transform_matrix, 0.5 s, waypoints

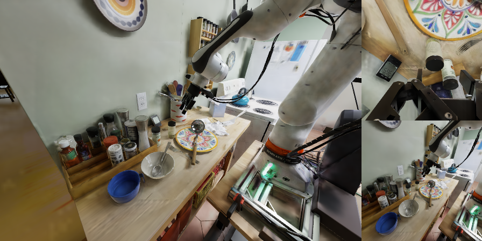R 478 158 184, 24 38 -89, -85 52 0, 65. Camera 7 633 457, 63 -63 -45, -69 -73 5
matrix: -0.464 -0.853 0.239 0.478 -0.762 0.522 0.383 0.158 -0.452 -0.004 -0.892 0.184; gripper: 0.065

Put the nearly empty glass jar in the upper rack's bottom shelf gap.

matrix: -0.495 -0.832 0.252 0.488 -0.741 0.555 0.378 0.184 -0.454 0.000 -0.891 0.161; gripper: 0.064
